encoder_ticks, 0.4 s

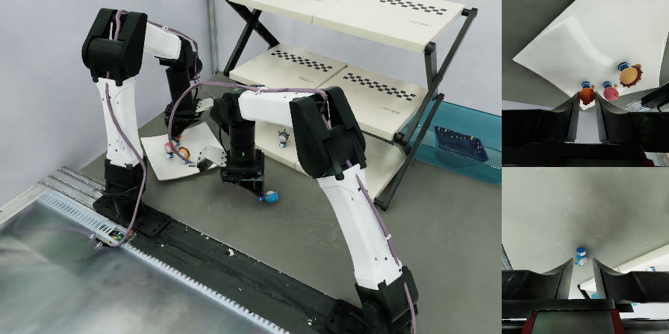R joints 66 131 111 -68 2 -53, 205 73 46, 1 1 -100, 88 48 1, 41. L joints 12 99 67 -60 6 73, 274 379 53, -3 -11 -99, -87 -48 8, 29. Camera -395 -261 700, 65 38 -65, 51 -86 0
2800,3544,3310,1274,2066,1446,41,2180,3180,2811,1370,2118,2881,29

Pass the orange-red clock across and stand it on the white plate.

2799,3565,3287,1293,2061,1444,41,2165,3180,2794,1411,2094,2850,12
